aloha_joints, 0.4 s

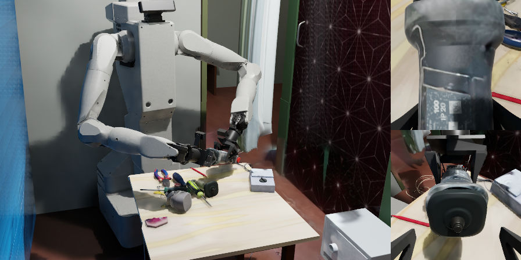R joints -30 -24 46 82 -13 -3 79, 493 63 149, -38 83 -40, 91 41 -1, 89. L joints 13 66 -50 -112 38 16 23, 442 171 102, 32 -70 -64, -91 -42 0, 64. Camera 1925 -765 881, -83 45 -34, 48 88 0
[0.232, 1.152, -0.873, -1.950, 0.660, 0.285, 0.395, 0.71, -0.516, -0.422, 0.796, 1.425, -0.229, -0.053, 1.384, 0.99]

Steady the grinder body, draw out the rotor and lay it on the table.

[0.232, 1.152, -0.873, -1.950, 0.659, 0.285, 0.395, 0.25, -0.517, -0.409, 0.814, 1.426, -0.226, -0.061, 1.361, 0.99]
